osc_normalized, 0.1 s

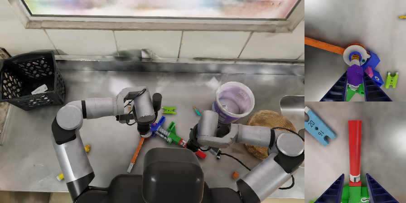R 272 -162 70, 0 -1 -100, -86 50 0, 42. L 343 59 108, 0 4 -100, 100 -2 0, 28. Camera 7 32 1181, 40 0 -92, 3 -100 1

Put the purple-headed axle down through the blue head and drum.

[0.003, 0.003, -0.051, -0.003, 0.007, 0.002, 0.08, 0.000, 0.000, 0.000, 0.000, 0.000, 0.000, 0.99]
